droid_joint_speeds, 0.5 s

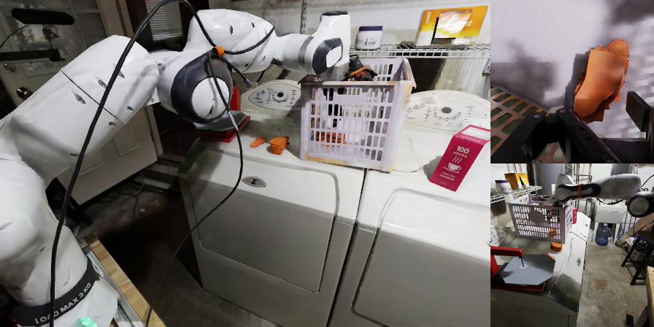R joints -12 57 5 -43 -1 118 -134, 854 -138 119, 28 -1 -96, -78 -59 -22, 57. Camera 44 -455 449, 62 58 -52, 67 -75 -4

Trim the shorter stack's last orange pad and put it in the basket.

[0.06, -0.20, -0.04, -0.12, 0.02, 0.10, 0.39, 0.35]
